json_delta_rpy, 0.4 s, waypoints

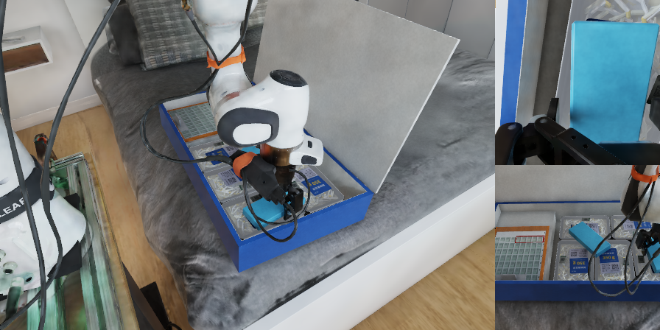R 434 35 78, -12 5 -99, -22 97 7, 88. Camera 216 -453 682, 24 72 -65, 91 -40 -11

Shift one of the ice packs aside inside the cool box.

{"arm": {"position": {"x": 0.0, "y": -0.4, "z": 0.0}, "rotation": {"roll": 0.1, "pitch": 0.0, "yaw": -0.1}, "grip": 0.57}}
